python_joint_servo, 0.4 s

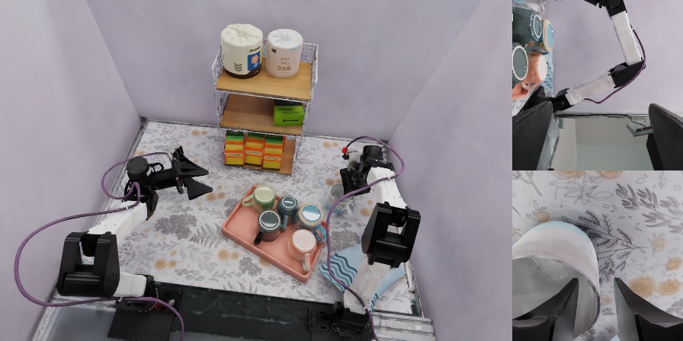R joints -8 116 92 -46 -9 -24, 435 -353 72, 36 10 -93, 31 -95 2, 31. L joints 3 82 42 40 72 -92, 309 149 268, 37 -93 0, 2 1 100, 90. Camera -115 -27 968, 56 4 -83, 10 -99 3
right.servo_j([-0.131, 2.021, 1.608, -0.804, -0.150, -0.414])
right.gripper.move(0.031)
left.servo_j([0.044, 1.425, 0.726, 0.704, 1.256, -1.604])
left.gripper.move(0.090)

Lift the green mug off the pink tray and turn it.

right.servo_j([-0.131, 2.019, 1.692, -0.903, -0.150, -0.419])
right.gripper.move(0.034)
